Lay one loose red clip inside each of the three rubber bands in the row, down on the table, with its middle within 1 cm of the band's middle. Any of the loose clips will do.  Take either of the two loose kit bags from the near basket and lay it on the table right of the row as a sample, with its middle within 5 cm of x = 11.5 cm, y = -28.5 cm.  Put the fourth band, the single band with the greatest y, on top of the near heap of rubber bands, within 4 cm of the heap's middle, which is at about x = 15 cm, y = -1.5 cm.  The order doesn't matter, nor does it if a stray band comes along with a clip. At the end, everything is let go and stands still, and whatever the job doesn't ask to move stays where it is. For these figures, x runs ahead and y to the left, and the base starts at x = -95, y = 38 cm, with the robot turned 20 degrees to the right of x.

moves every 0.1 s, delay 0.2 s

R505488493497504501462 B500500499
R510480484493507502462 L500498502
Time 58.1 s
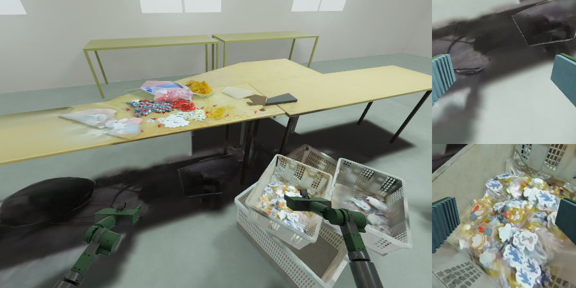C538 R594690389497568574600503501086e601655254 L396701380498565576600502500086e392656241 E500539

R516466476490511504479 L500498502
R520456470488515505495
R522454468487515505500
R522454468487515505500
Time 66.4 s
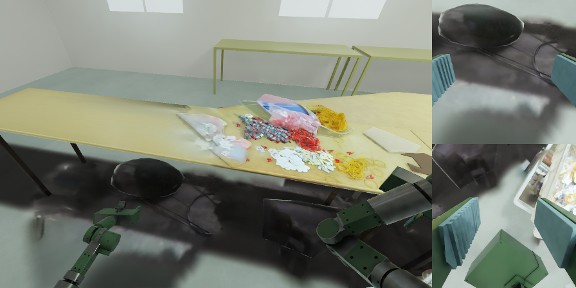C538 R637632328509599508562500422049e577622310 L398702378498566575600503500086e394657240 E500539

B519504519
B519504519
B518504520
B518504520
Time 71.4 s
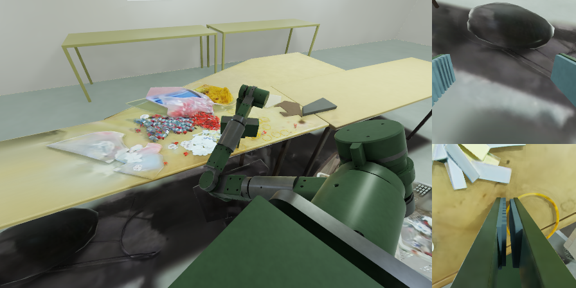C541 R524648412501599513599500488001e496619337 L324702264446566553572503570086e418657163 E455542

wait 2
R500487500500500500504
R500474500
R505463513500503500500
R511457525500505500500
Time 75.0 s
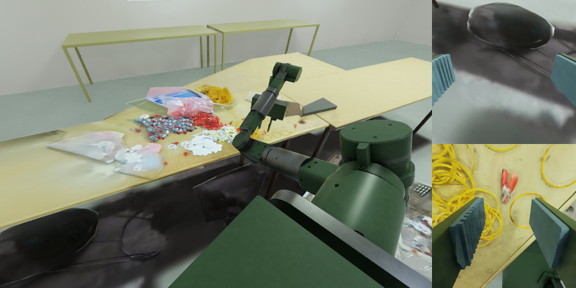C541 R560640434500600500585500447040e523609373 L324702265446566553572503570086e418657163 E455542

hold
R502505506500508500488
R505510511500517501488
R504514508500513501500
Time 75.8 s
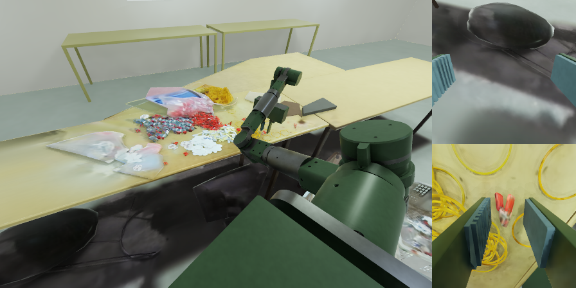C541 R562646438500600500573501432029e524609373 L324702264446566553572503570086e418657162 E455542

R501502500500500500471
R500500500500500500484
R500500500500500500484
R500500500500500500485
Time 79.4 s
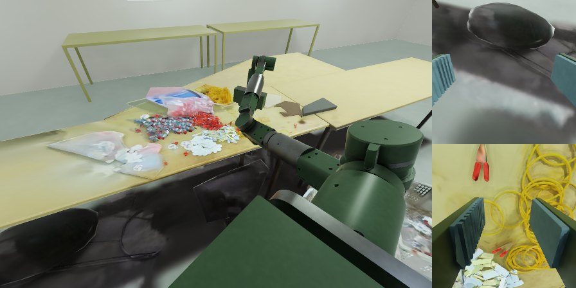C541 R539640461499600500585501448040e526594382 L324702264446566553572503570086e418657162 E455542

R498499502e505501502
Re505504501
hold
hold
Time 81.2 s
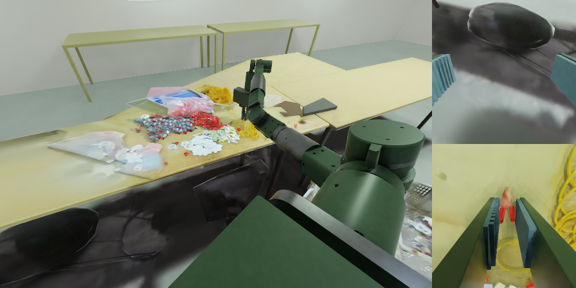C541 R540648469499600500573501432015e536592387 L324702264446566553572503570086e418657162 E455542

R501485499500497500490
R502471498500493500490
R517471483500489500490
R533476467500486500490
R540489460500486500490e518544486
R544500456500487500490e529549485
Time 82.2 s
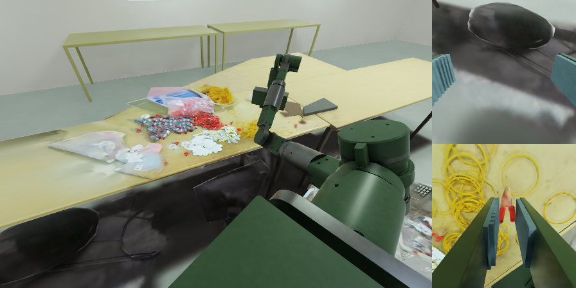C541 R564635444499600501592501461015e545611379 L324702264446566553572503570086e418657163 E455542

R518520483500496499490e500517486
R507523493e487509490
R500514498
R500503499
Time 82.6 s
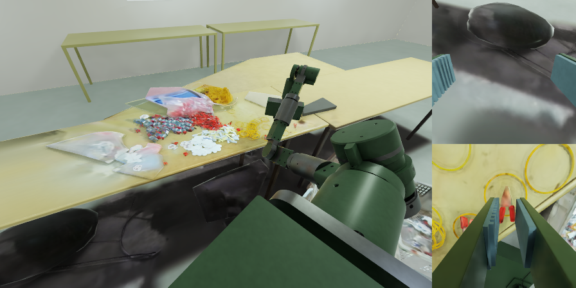C541 R576644433500600500595500469015e551621373 L324702264446566553572503570086e418657162 E455542

hold
hold
R501507501
R503513501
R503508500500500500514
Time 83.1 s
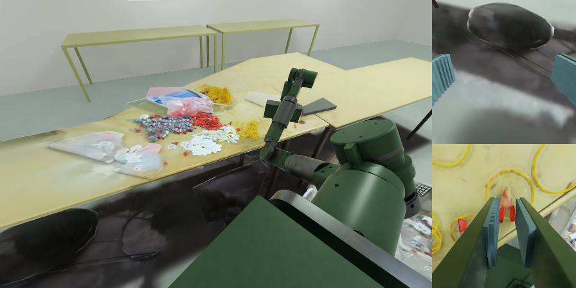C541 R576645433500600501595500470015e549622372 L324702264446566553572503570086e418657162 E455542

R500502500500500500511e494498501
Re494497501
hold
hold
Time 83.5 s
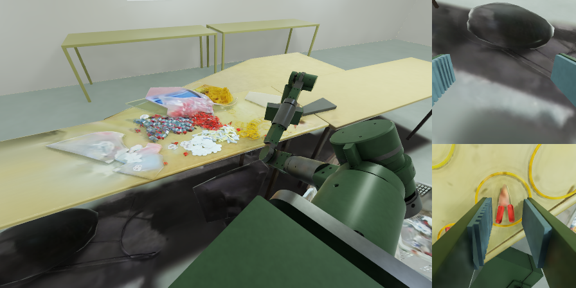C541 R576648433500600500595500470026e549623371 L324702264446566553572503570086e418657162 E455542

hold
R504487502500500500514
R507474504500500500514
R528481518
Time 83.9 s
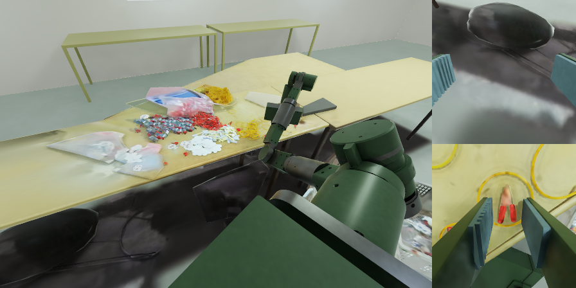C541 R576646433499600500595500470036e550621373 L324702264446566553572503570086e418657162 E455542

R548493529e524471525
R555496531500500500500e529468524
R552497531
R540497523
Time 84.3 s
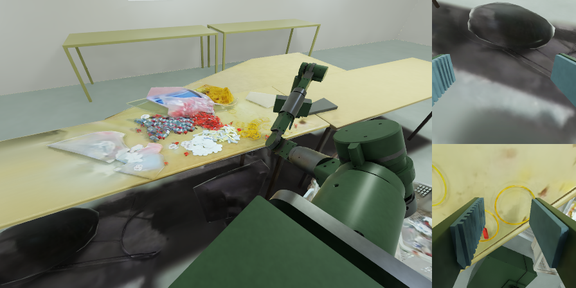C541 R593641443500600500596500471040e558612380 L324702264446566553572503570086e418657163 E455542

R526497515
R513499507
R504499502
hold
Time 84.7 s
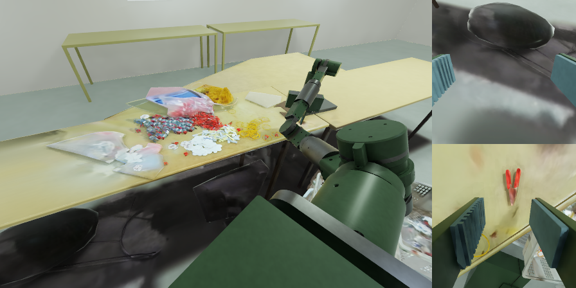C541 R605641450500600500596500471040e568604385 L324702264446566553572503570086e418657162 E455542

hold
hold
R503505505500501500490
R506510511500503500490
R504514509
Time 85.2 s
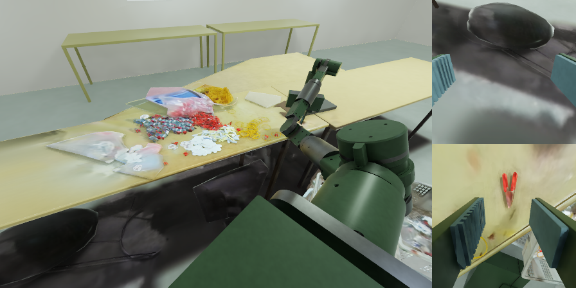C541 R606641451500600500596500470033e568603386 L324702264446566553572503570086e418657162 E455542

R502517505
R501513502
R500509500e507506496
R500505500500500500469e507505497
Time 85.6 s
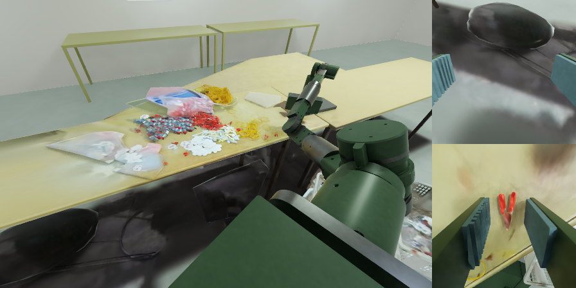C541 R607647454500600500595500468031e570603386 L324702264446566553572503570086e418657162 E455542

R501501499500500500469
R500500500500500500486
R500500500500500500487
R500500500500500500487
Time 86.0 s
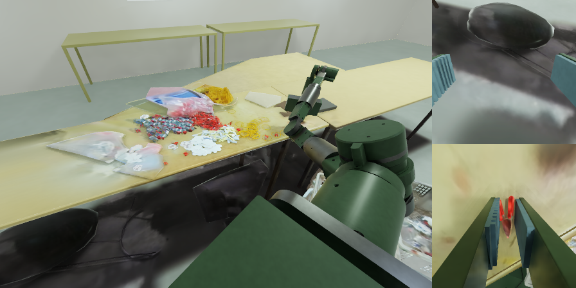C541 R607648454499600500595501468013e571604385 L324702264446566553572503570086e418657162 E455542

R500500500500500500487
R500490500500501500490
R500479500500503500490
R488477489500505500490
R476478478500506500490
R466490470500506500490
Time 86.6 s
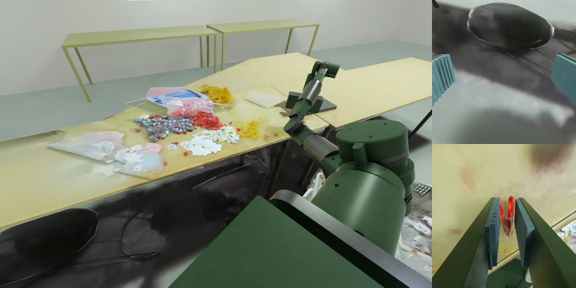C541 R607642453500600500594500465013e570603385 L324702264446566553572503570086e418657162 E455542

R462500466500505500490
R467509470500504500490
R475513477500504500490
R486516487
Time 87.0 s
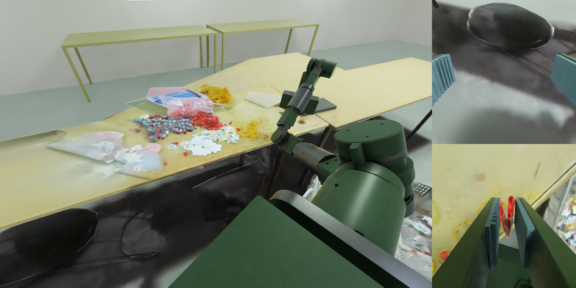C541 R592639439500600501590500456013e558612380 L324702264446566553571503570086e418657162 E455542

R495517495
R498510499e489500498
R499503500e490496502
hold
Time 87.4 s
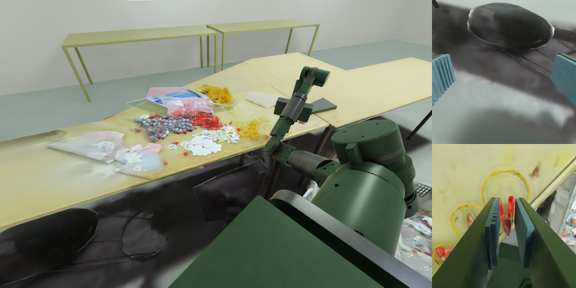C541 R588645435500600500589500454013e553618376 L324702264446566553572503570086e418657162 E455542

hold
hold
R503501506
R505503512
R503506509
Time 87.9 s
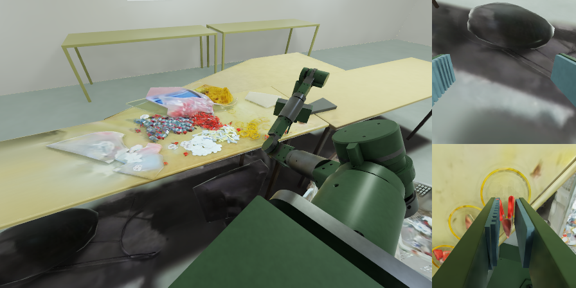C541 R588645436500600500589500455013e551617377 L324702264446566553572503570086e418657162 E455542

R502508504e494496502
R501505502500500500514e493496502
R499501501500500501511
hold
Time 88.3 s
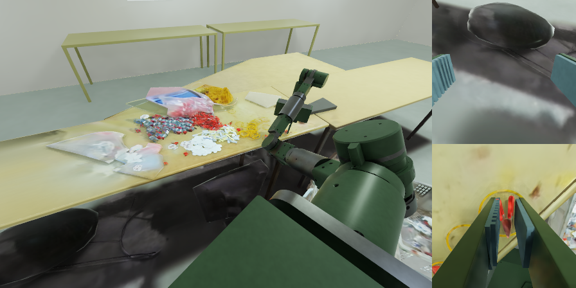C541 R590647439500600500589500454016e551615378 L324702264446566553572503570086e418657162 E455542

hold
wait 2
R501487499
R501473497
R513476478500500500540
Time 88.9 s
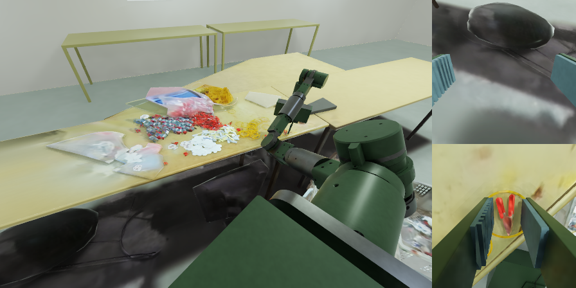C541 R589646439499600500589501455024e551615378 L324702264446566553572503570086e418657162 E455542

R525484460500500500540
R530494452500501499540e506514491
R532502449500501499525e503515489
R529508448500501500509
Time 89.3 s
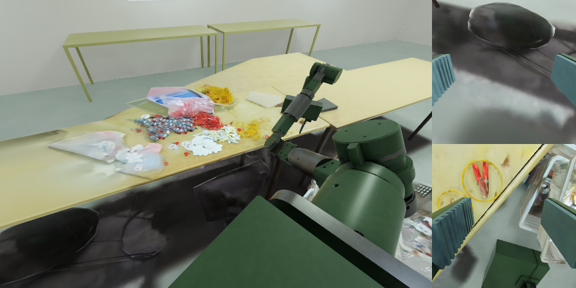C541 R599637425500600501589500455076e555617376 L324702264446566553572503570086e418657162 E455542

R528511447
R525518447e502519483
R521524448e497519482
R517530450
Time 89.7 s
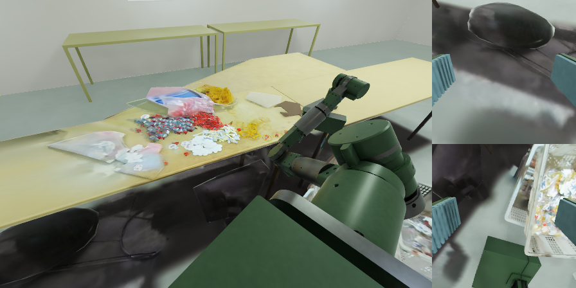C541 R610642402500600501589501455085e557626369 L324702264446566553572503570086e418657162 E455542

R515534451
R513535451e486516480
R512535451e481511484
R511536452
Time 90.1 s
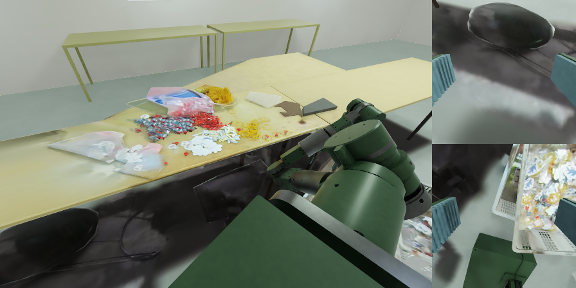C541 R617656380500600500589500455085e555635359 L324702265446566553572503570086e418657162 E455542

R512535452
R513535450e492510484
R513535451e492507487
R512536452
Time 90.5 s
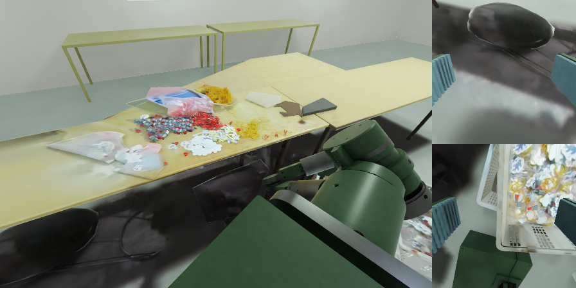C541 R622671359500600500589500455085e551641350 L324702264446566553572503570086e418657162 E455542

R512536451
R511538454
R509542457
R506544466
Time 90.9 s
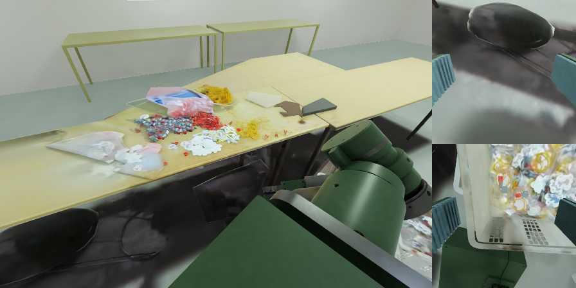C541 R626687339500600501589500454085e549646342 L324702264446566553571503570086e418657162 E455542

R503545474
R500547481
R498548486
R497548489e491506477
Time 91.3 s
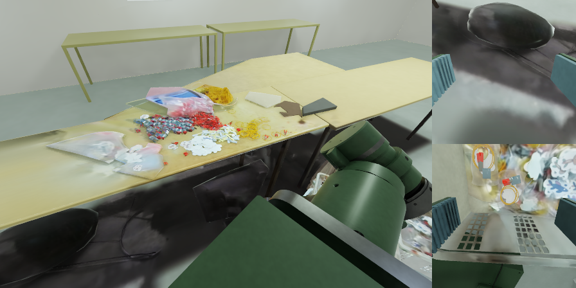C541 R628707327500600500589500454085e547650332 L324702264446566553571503570086e418657162 E455542

R497548490e494507475
R498537491
R498526494
R499513497
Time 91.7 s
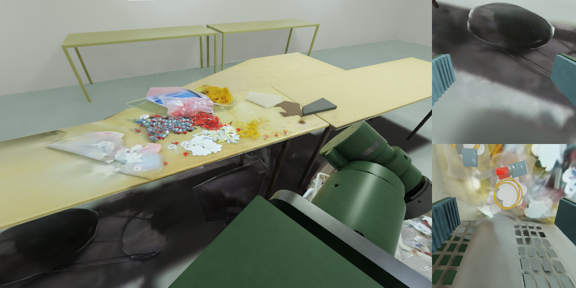C541 R627726323499600500589501455085e544652325 L324702264446566553571503570086e418657162 E455542

R499503499
hold
hold
R504510500499505500500
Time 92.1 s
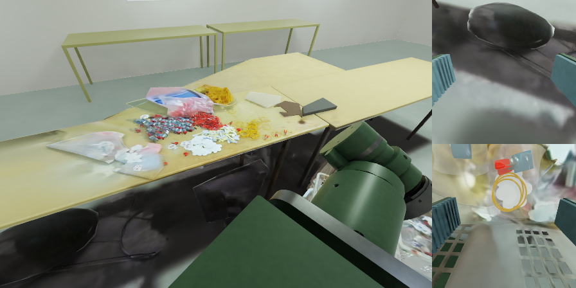C541 R626729323499600500589501455085e544652324 L324702264446566553571503570086e418657162 E455542

R507521501499509499500
R505524501500505499500
R502524501
R500521501
R500518500
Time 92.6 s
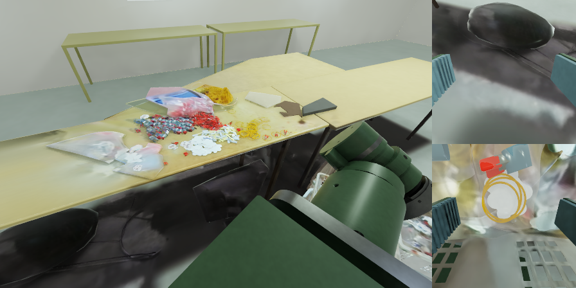C541 R628739322500600499586499448085e545652325 L324702264446566553571503570086e418657162 E455542

R501510500500500500492e503503493
R501502500500500500492e502502494
R501500499500500500484
R500500500500500500484
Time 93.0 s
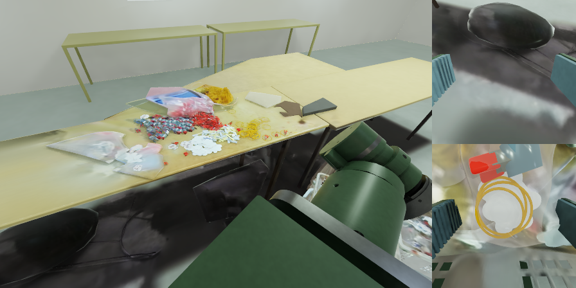C541 R628744323500600499585499448079e547653323 L324702264446566553571503570086e418657162 E455542

R500501500500500500484
R500501500500500500484
R501500500500500500484
R501500499500500500484
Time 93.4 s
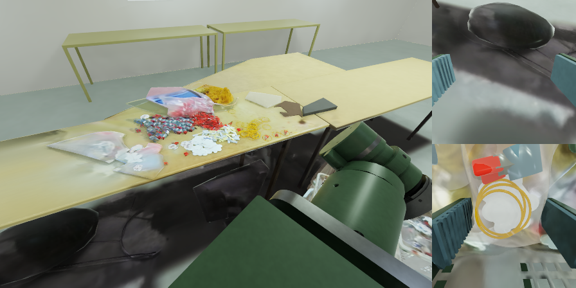C541 R628744323500600500586500448058e547653323 L324702264446566553571503570086e418657162 E455542

R500500500500500500492
R500500500500500500492
R500485501500500500492
R500471501
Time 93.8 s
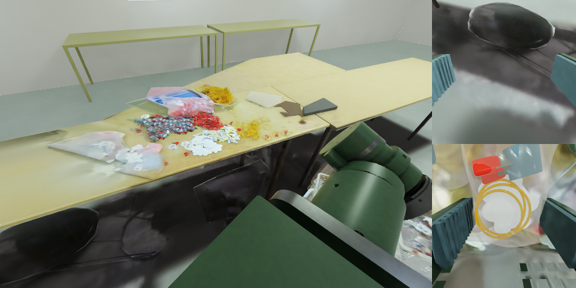C541 R629744323500600500585500448058e547653323 L324702264446566553571503570086e418657162 E455542

R502455502
R501442504
R501438504e503501497
R502437504e509503494
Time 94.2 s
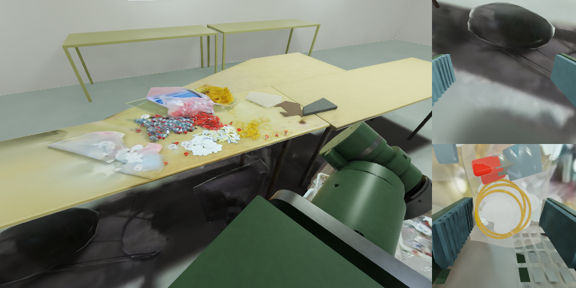C541 R629725322500600499585499447058e546652324 L324702264446566553571503570086e418657162 E455542

R500440512
R499442520
R497448532500502500490
R494454542500504500490
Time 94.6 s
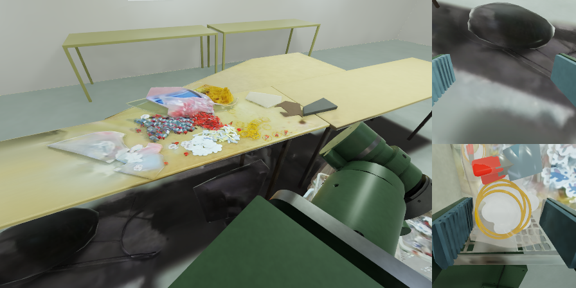C541 R629699327500600499585499448058e550651328 L324702264446566553571503570086e418657162 E455542

R492459548501503500490e507487533
R492461550500503500490e505484535
R492462551500503500490
R493461551501503500490
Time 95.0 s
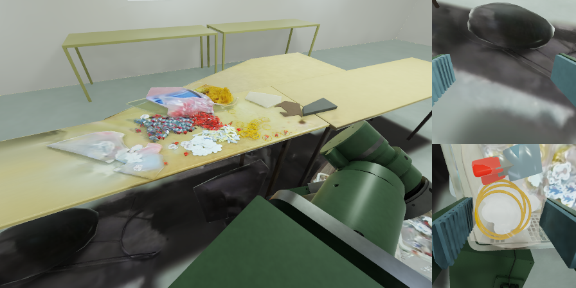C541 R626680347500600498582499443057e553646341 L324702264446566553571503570086e418657162 E455542

R493461550501503500490
R492461550500503500490e494464548
R492461550500503500490e489458551
R491461551501503500490
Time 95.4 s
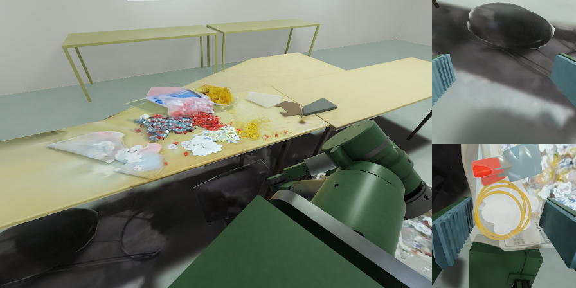C541 R623664368500600498579499438057e555636357 L324702265446566553572503570086e418657162 E455542

R492461552501503500490
R491462551501503500490e491455537
R491465552500503500490e487451536
R490467555500503501490
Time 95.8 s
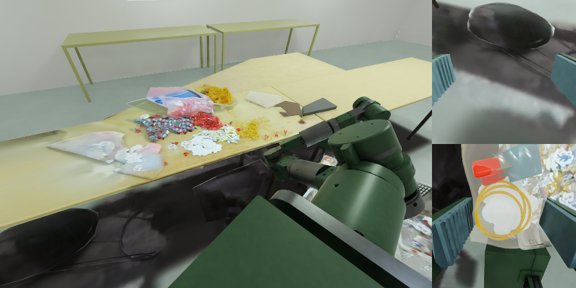C541 R620647390500600498576499435057e553620374 L324702264446566553572503570086e418657162 E455542

R489474557501502501490
R488480559501502500490
R488488560500503500490
R488494561500503500490
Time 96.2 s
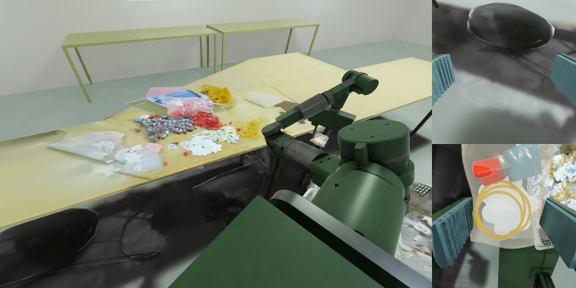C541 R616636415500600499573499431057e551604385 L324702264446566553571503570086e418657162 E455542

R488498561501502500490e519486508
R487500562501502501490e528489507
R491508548500502500490
R494514535500502500490
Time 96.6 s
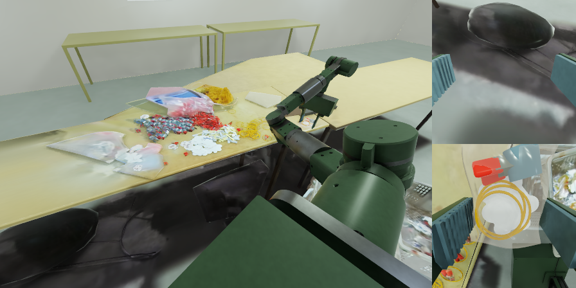C541 R610635443499600499569500428057e556595389 L324702264446566553571503570086e418657162 E455542

R496519521e519506498
R498521511e519517494
R501522503
R500520500
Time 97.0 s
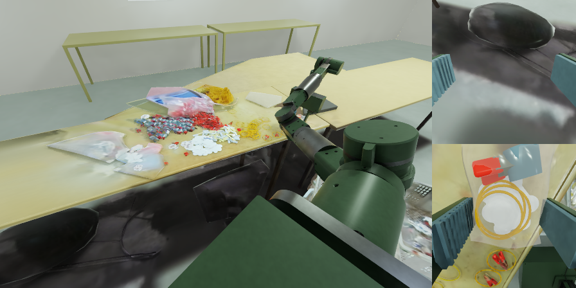C541 R609641454499600500568500427057e562594390 L324702264446566553571503570086e418657162 E455542

R500511500
R500503500e506505498
Re505504498
hold
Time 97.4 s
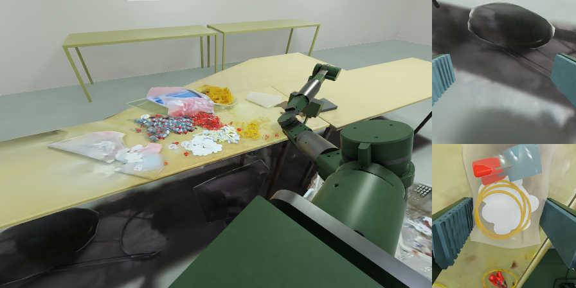C541 R609647454500600500568500427057e565598388 L324702264446566553571503570086e418657162 E455542

hold
hold
hold
hold
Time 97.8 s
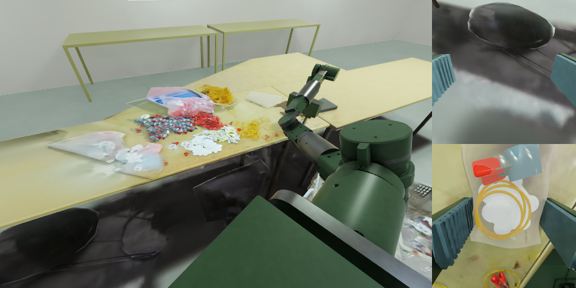C541 R609647454500600499568500427057e566599388 L324702264446566553571503570086e418657162 E455542

R500500500500500500522
R500500500500500500522
R500500500500500500510
hold
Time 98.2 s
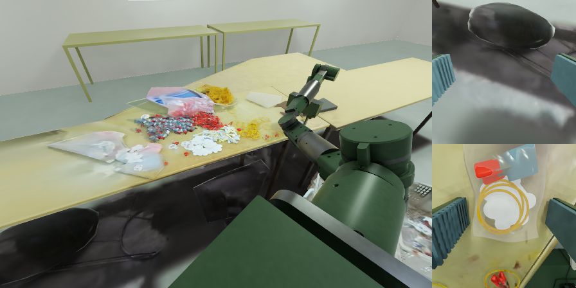C541 R609647454500600499568500427074e566598388 L324702264446566553571503570086e418657162 E455542

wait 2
R499488500
R500476500
R500463500
R500453500e513483506
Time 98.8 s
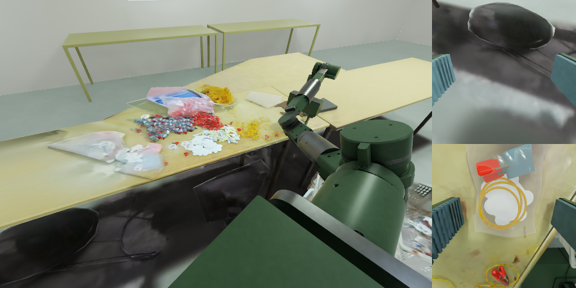C541 R609644454500600499568500427079e566597388 L324702264446566553571503570086e418657162 E455542

R500463501e516489504
R502476500
R501488500
R501497500
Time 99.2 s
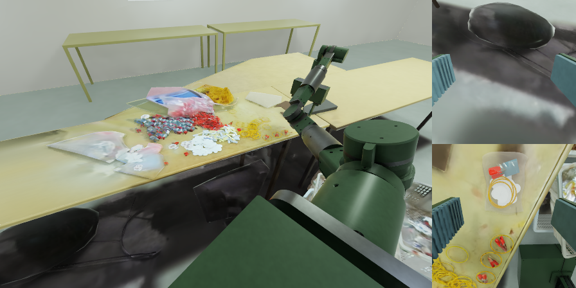C541 R609627454500600500568500427079e570591391 L324702264446566553572503570086e418657162 E455542

hold
hold
hold
hold
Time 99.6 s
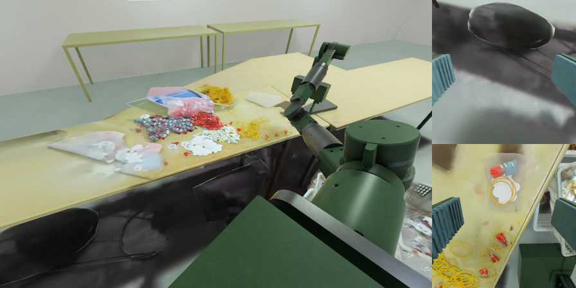C541 R609626454500600500568500427079e570590391 L324702264446566553571503570086e418657162 E455542

hold
hold
hold
hold
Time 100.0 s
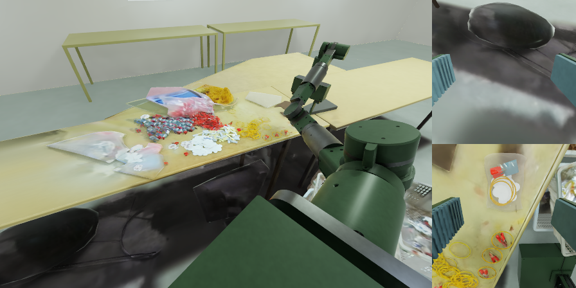C541 R609626454500600500568500427079e570590391 L324702264446566553571503570086e418657162 E455542

hold
hold
hold
hold
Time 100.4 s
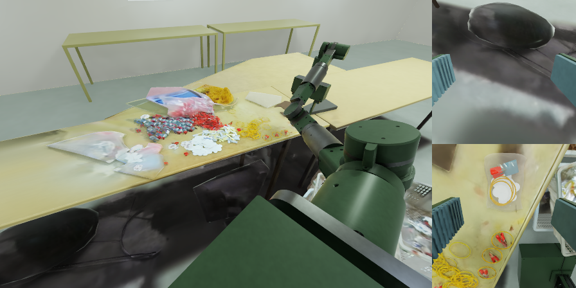C541 R609626454500600500568500427079e570590391 L324702264446566553571503570086e418657162 E455542

done
